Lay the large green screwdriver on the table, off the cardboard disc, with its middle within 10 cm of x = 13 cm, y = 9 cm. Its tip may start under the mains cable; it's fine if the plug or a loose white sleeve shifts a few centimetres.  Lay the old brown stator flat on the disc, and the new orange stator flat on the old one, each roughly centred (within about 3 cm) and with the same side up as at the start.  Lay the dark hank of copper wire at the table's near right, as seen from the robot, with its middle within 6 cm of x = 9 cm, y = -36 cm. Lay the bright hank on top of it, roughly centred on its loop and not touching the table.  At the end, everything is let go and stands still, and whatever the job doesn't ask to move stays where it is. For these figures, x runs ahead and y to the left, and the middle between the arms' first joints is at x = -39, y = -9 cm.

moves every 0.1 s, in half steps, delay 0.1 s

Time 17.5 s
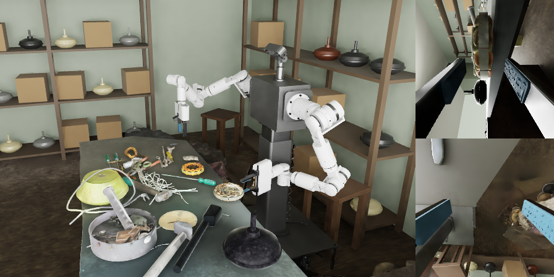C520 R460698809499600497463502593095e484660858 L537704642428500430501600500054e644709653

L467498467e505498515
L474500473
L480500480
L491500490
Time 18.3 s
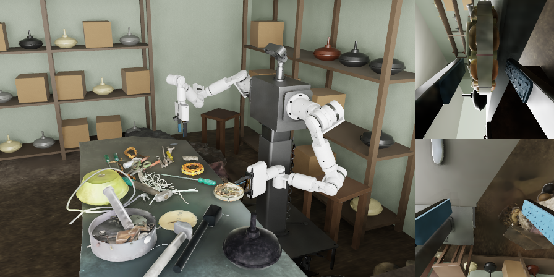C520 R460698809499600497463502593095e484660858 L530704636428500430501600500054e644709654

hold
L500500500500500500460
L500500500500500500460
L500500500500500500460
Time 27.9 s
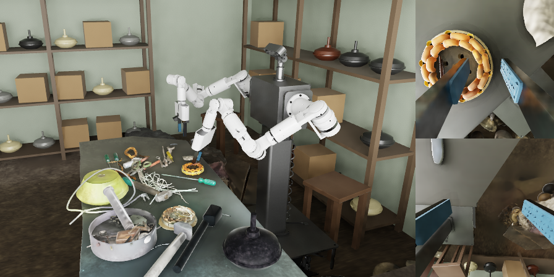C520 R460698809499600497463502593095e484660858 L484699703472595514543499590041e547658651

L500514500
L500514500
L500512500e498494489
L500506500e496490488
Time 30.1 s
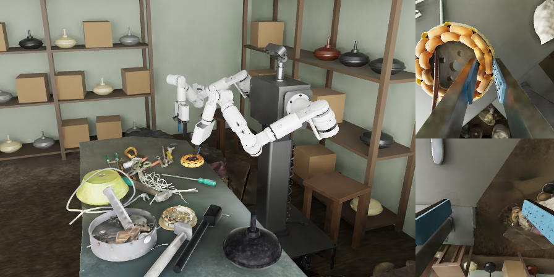C520 R460698809499600497463502593095e484660858 L483684685473595511535499594019e545647639

L484482392500488500490
L484484392500486500490
L482484391500486500490
L482484391500488500490
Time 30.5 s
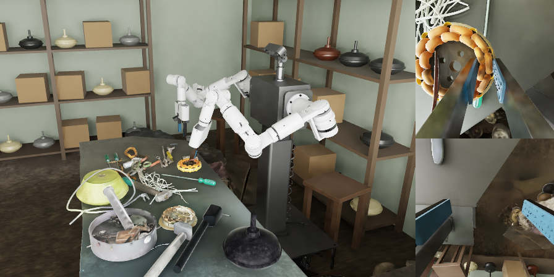C520 R460698809499600497463502593095e484660858 L480680662472596509527499596019e548644626

L483482389499488502490
L485486390499488502490e515490465
L484490392500488500490e512490473
L483500394500486500490
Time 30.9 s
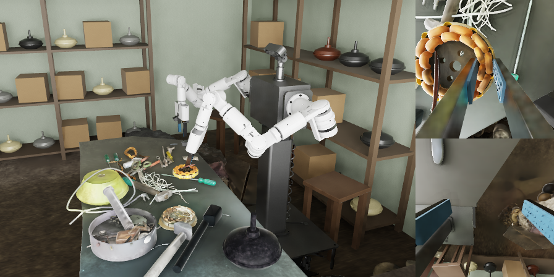C520 R460698809499600497463502593095e484660858 L476678638471596506518499598019e551641617

L484508392500486500490
L485514390500486500490
L484514392499486502490
L483516394499486502490
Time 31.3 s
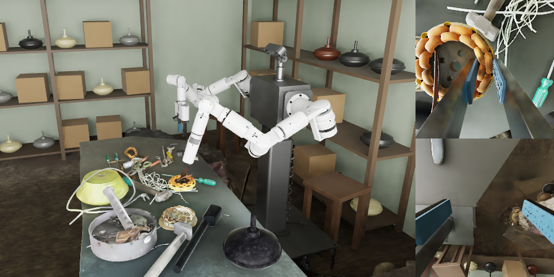C520 R460698809499600497463502593095e484660858 L473681614470595503508499600020e555637611

L483516394500488500490
L488522410500490500490
L491524426499492502490e501486498
L495530445
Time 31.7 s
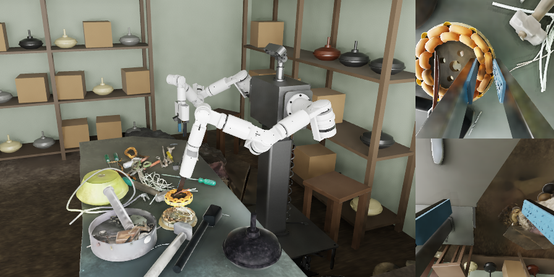C520 R460698809499600497463502593095e484660858 L470687594470595500500500600020e556633607

L496534464
L497530480
L499524491
L499514497
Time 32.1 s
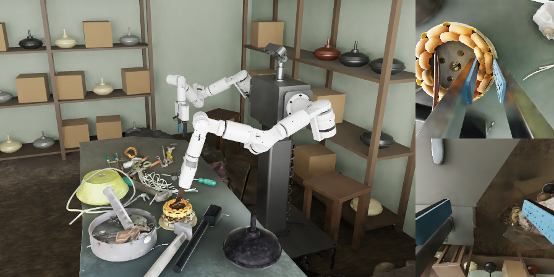C520 R460698809499600497463502593095e484660858 L470693589470595500499499600020e556634607

L498508499
hold
hold
hold
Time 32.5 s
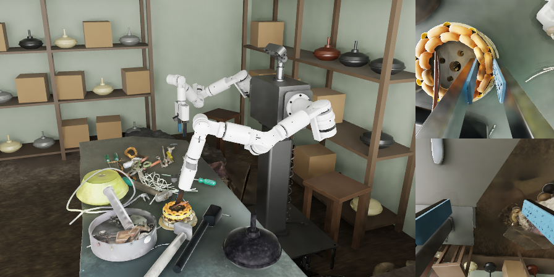C520 R460698809499600497463502593095e484660858 L469694589470595500499500600020e557635607

hold
L500500500500500500515
L500500500500500500515
L500500500500500500510
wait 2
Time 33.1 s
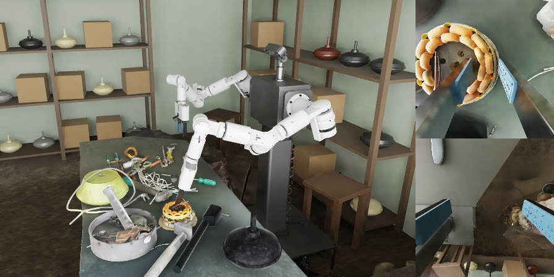C520 R460698809499600497463502593095e484660858 L469694589469595500500500600034e557634607

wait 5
L500488500500500500490
L500474500500500500490
L494454511501500503500
L488440521501502504500
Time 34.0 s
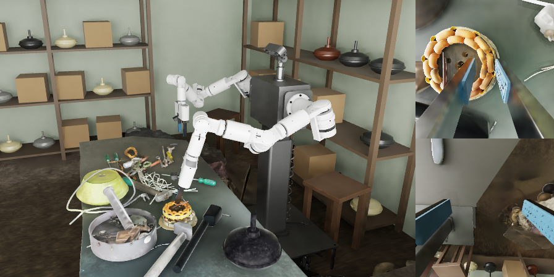C520 R460698809499600497463502593095e484660858 L469689589469595500500500600025e556634607

L470452557502504513500
L455470588503504522500
L446492600502506524500
L440498606501506526500
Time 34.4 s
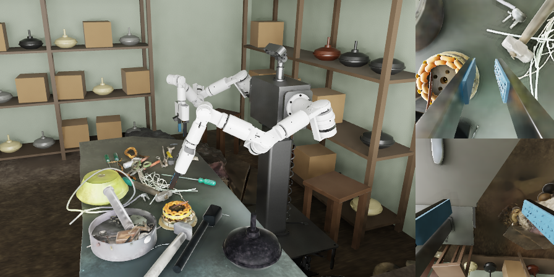C520 R460698809499600497463502593095e484660858 L460680606455589503503498600025e556639610

L435506608502506529500
L431514607502508530500
L430520604502508530500e497574554
L429518602504506531500e498568559
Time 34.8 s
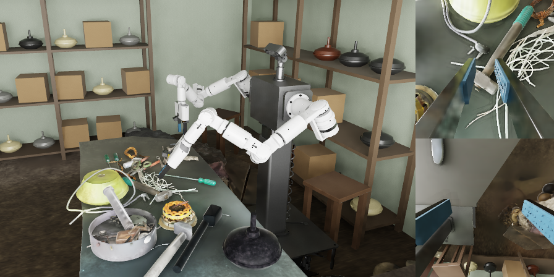C520 R460698809499600497463502593095e484660858 L444682629436577506508499600025e555653619

L429518606504506531500
L429516606502508530500
L429518602502506530500
L430520598502506529500
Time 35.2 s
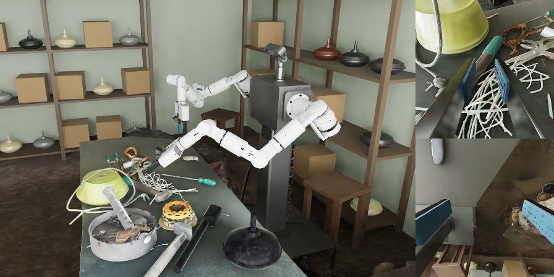C520 R460698809499600497463502593095e484660858 L428685651420559511512499599025e554664632

L434534587501506520500
L437544573502502511500
L443548556e471462538
L449548545e465442536
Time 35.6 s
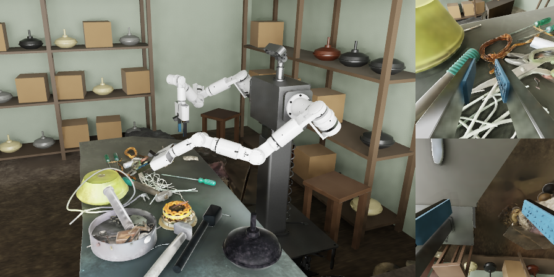C520 R460698809499600497463502593095e484660858 L415695668415550514515498599024e551664644

L464538523
L477526515
L487518506
L494508504
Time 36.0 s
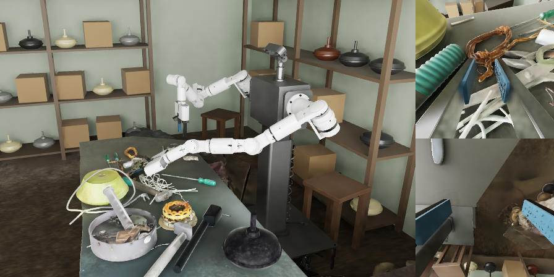C520 R460698809499600497463502593095e484660858 L409703670415550513515499599024e546656650

L497504501
hold
hold
hold
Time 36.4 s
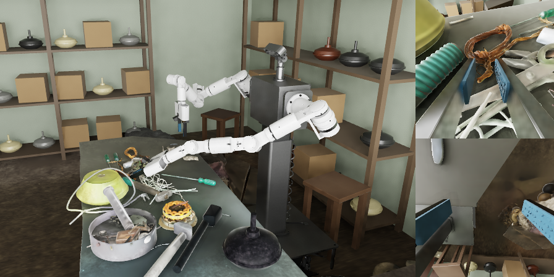C520 R460698809499600497463502593095e484660858 L409703670415550513515499599024e546654652

L499500502
L497502503499500502500
L497502503
L497502503
L497502503499498502500
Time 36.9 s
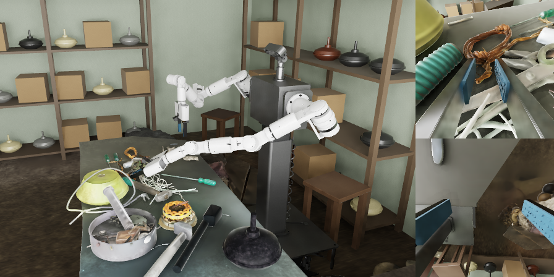C520 R460698809499600497463502593095e484660858 L408703671414550513515500599024e545653653

L497502503
L497502503e497492497
Le496496492
L497500501499498502500
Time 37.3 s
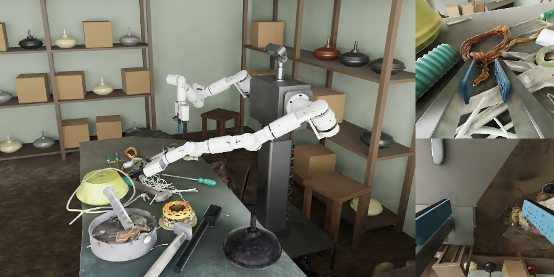C520 R460698809499600497463502593095e484660858 L408703672414549513514499599024e545651654

L497504501
L499504504
L500500500
L500500500
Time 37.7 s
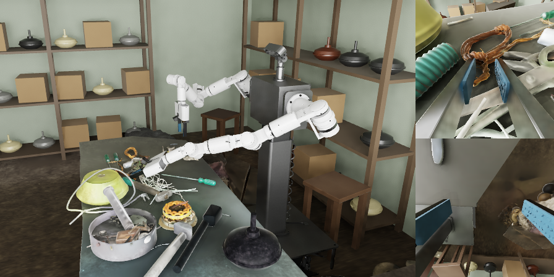C520 R460698809499600497463502593095e484660858 L407703672413548511513500599024e544650655

hold
hold
hold
hold
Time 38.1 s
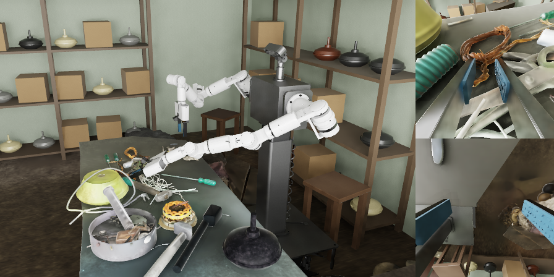C520 R460698809499600497463502593095e484660858 L407704672413548511513500599024e544650655

L500502500500500500495
L500504500500500500495
L497504501
L499504502499498502500
L499502502e501508496
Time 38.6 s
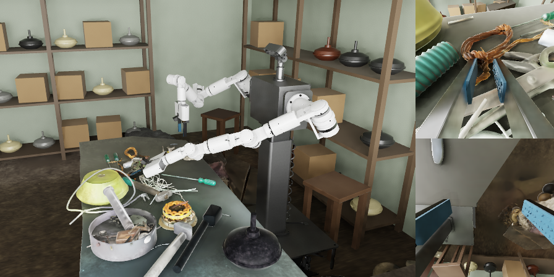C520 R460698809499600497463502593095e484660858 L407704673413547511512499599020e544648656

L500508500
L499504502
L499504502
L500500500
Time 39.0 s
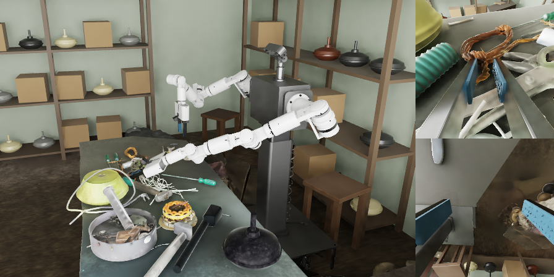C520 R460698809499600497463502593095e484660858 L407705672412547511512499599020e543648657

L500500500
hold
hold
hold
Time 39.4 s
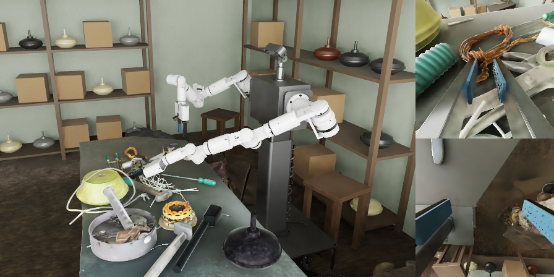C520 R460698809499600497463502593095e484660858 L407705672412547511512499599020e543647657

L499502502502500501495
L498504499502500501495
L498504499498500499494
L498502499498500499494
L498502499500500500495
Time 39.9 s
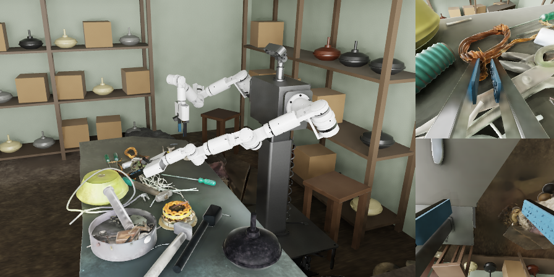C520 R460698809499600497463502593095e484660858 L407705673412547511512500599011e543647657

hold
hold
hold
hold
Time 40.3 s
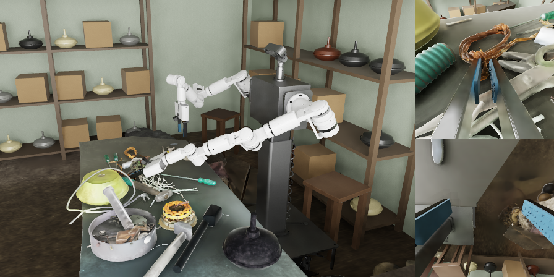C520 R460698809499600497463502593095e484659858 L407705673412547511512500599010e543647657

R491486501499498502500 L500494500500500500490
R481474499497494503500 L497488501500500500490
R488482498 L497490501500500500491
R496496499e497478520 L500498500500500500492
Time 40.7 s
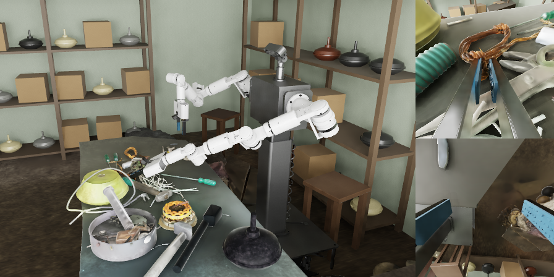C520 R458695809498600496460503592095e483657858 L407705672413548510512500599009e543646658

Re497480520 L500498500502500501492
hold
hold
hold
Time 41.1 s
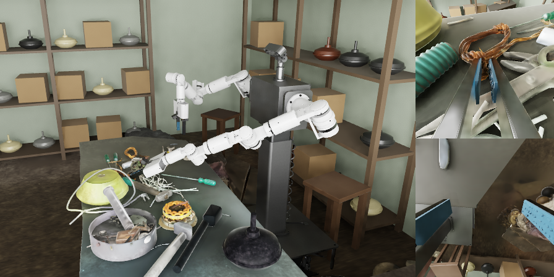C520 R458695809498600496460503592095e483655860 L407705672413547511512499599009e543646658

hold
hold
R489486500499498504500 L500496500
R489486500 L500496500
R497496501 L504496499
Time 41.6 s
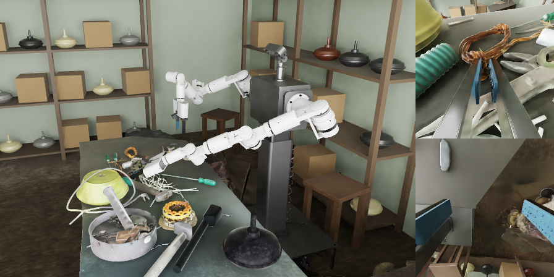C520 R457693809497600495460503591095e482653861 L407704672413547511512499599009e543646657

R490486498497496501500e496466522 L506490500
R461452496493488508500e488440526 L515468499e524570424
R438426494489482513500 L525450501e529580404
R425438483485476518500 L543450511e528562425
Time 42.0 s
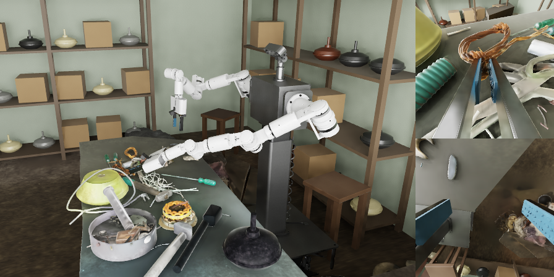C520 R450685808493599491451505587095e481646863 L408697673412547511512500599009e545651651

R416456474482472521500 L541452532501502498492
R411474465480470525500 L549460565501508498492
R406486459480468527500 L558472587501510498492
R404492459478466526500 L564486594498514499492e519544513
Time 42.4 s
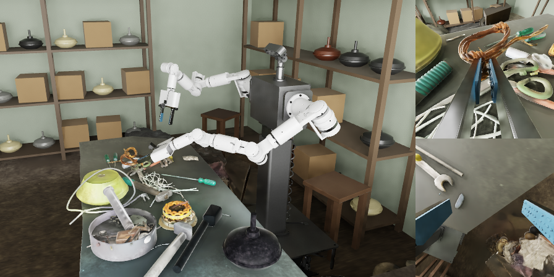C520 R430677800479594472430506571095e480643864 L419688685413547514516499599009e549661643

R407494457478466526500 L567490595500518500492e521548518
R418500444481470523500 L574498595503518499492
R427506433482474519500 L576502596501520498492
R442516415486478516500 L576506594498522499492
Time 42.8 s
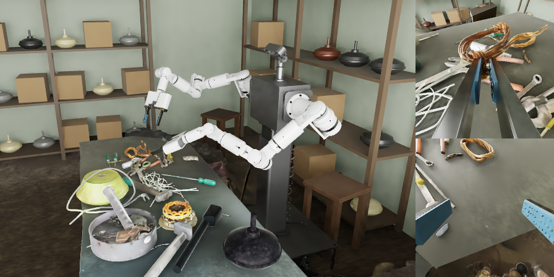C520 R411677789472584453414500551095e480645860 L434685706416547527529499596009e554670646

R453524402489482513500 L576504594500522500492e523540523
R458526395489482513500 L577508592501522498492e526544533
R458524395489482513500 L578512595501522498492
R459528398490482511500 L578520595501522498491
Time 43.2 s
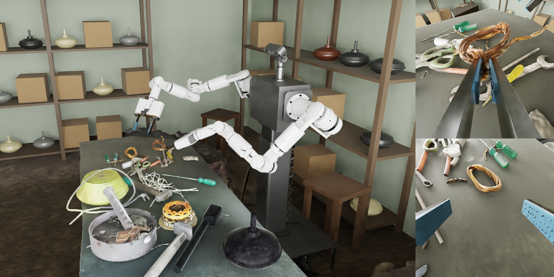C520 R401683767472576442408495538095e478647845 L451687725421547539544499590009e558677650

R462530401490484509500 L576528594500522500491
R470538414493492506500 L573532586500520500491e537544543
R477546428495496502500 L569534580501520498491e541546551
R486536452 L551544564501512496491
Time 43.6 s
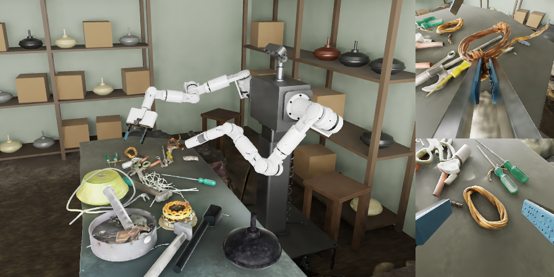C520 R394692749473572436405492531095e478644829 L466693744429548551558500581009e564684656

R494522470 L532552540501506498491
R497510486 L520546522
R499500496 L509542510e534528523
L505528504e529522526
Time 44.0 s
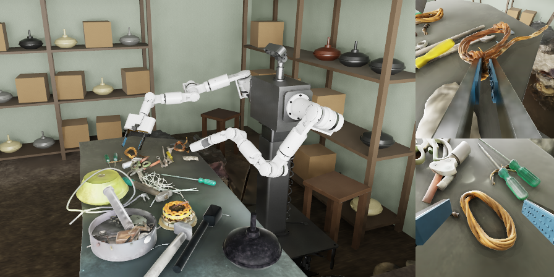C520 R393695745473571435405492531095e478640822 L470703749430548553560500580009e570690661

L504516506
L502506505
L503502503
hold
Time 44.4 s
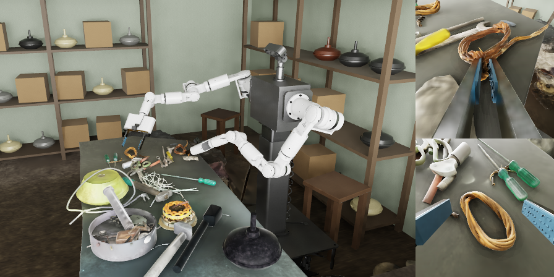C520 R393695745473571435405492531095e478640822 L470704750430547553560499580009e572692663

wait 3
L502500501497502497514
L500502500494500493511
L500500500491500488506
L500500500488500485500
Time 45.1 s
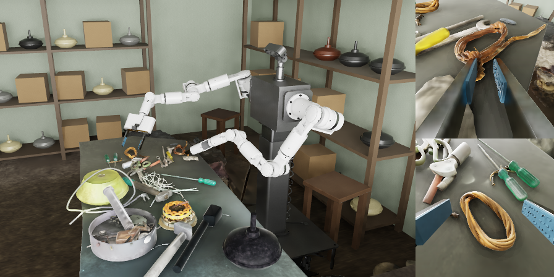C520 R393695745473571435405492531095e478640822 L471704750433553552560499580020e570689665

L500500500488500485500e474470525
L502498501490502486500e472468519
L508490496493500491500
L512482491
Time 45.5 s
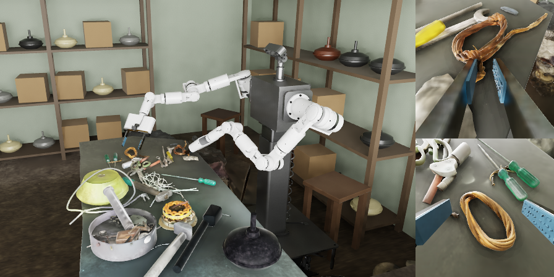C520 R393695745473571435405492531095e478640822 L471704749438563547560499580020e565684667

L514482490
L517482489
L512486490
L509490493
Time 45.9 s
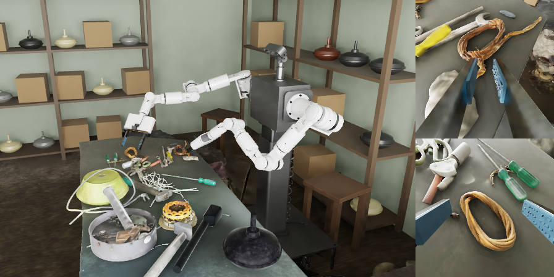C520 R393695745473571435405492531095e478640822 L474700748438562547560500580020e564684667

L505496498
hold
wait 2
R498506506
R498510512496498499500
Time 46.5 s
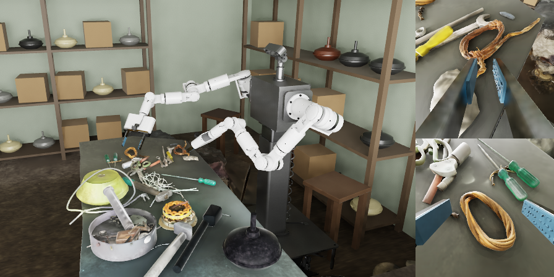C520 R393695746473571435405492530095e478639822 L474699747438562547560500580020e564684666

R497510514
R496510511495498496500
R496510511495498496500e495464492
R499506508e497490501
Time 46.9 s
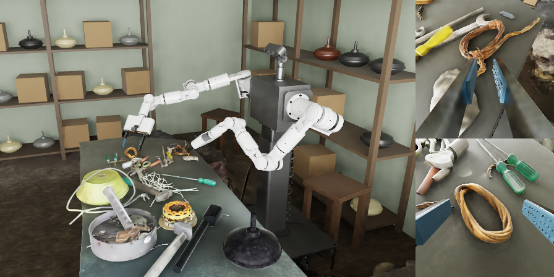C520 R392698749475569433405495530095e477636822 L474699747438563547560500580020e564684666

R498512506
R500516500
R500512500
R500512500
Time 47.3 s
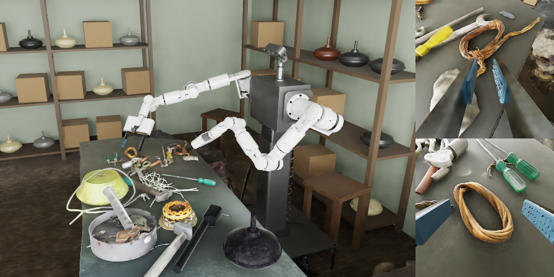C520 R391699749475569432405495530095e477635821 L474699747438563547560500580020e564684666

R500516500
R500512500
R500512500
R500516500
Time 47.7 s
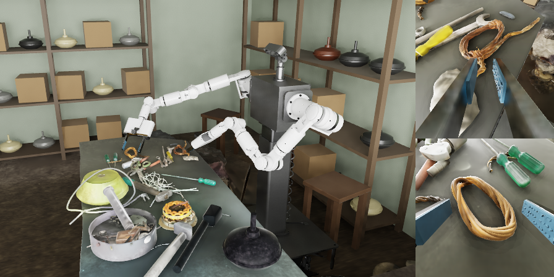C520 R391702750475569432405495530095e477636821 L474699747438563547560500580020e564684666

R501512498
R501504498
hold
hold
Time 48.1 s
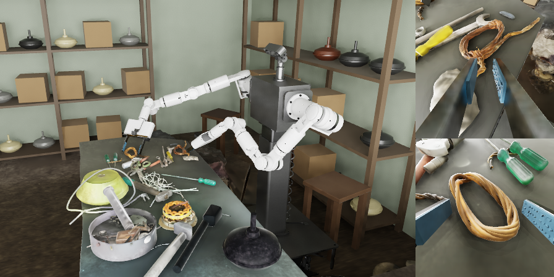C520 R391704749475569432405495530095e477637821 L474699747438563547560500580020e564684666

hold
hold
hold
hold
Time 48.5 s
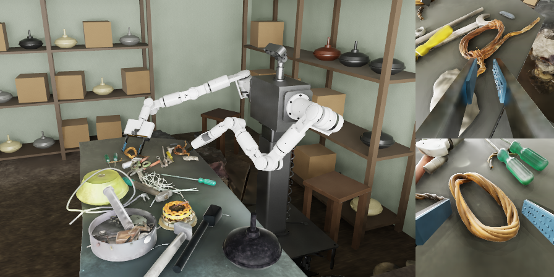C520 R391704749475569432405495530095e477637820 L474699747438563547560500580020e564684666

hold
hold
hold
hold
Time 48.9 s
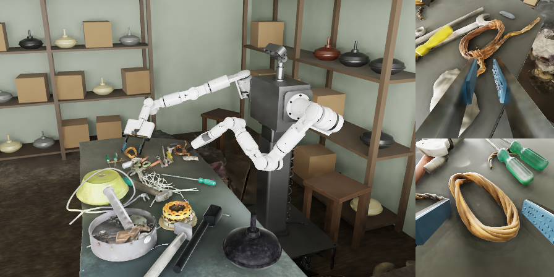C520 R391704749476569432405495530095e477637820 L474699747438563547560500580020e564684666

hold
hold
hold
R500500500500500500460
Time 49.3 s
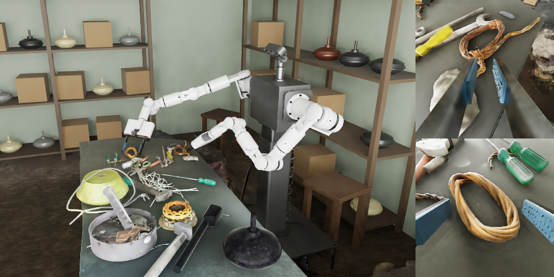C520 R391704749476569432405495530095e477637820 L474699747438563547560500580020e564684666

R500500500500500500460
R500500500500500500467
R500500500500500500477
R500500500500500500477
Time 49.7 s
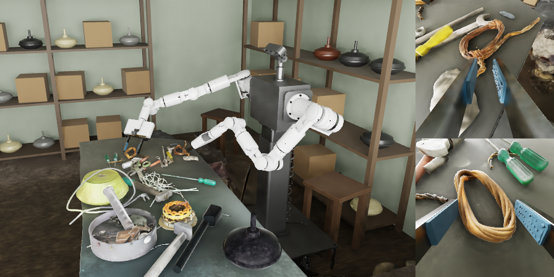C520 R391704749476569432405495530074e477637820 L474699747438563547560500580020e564684666

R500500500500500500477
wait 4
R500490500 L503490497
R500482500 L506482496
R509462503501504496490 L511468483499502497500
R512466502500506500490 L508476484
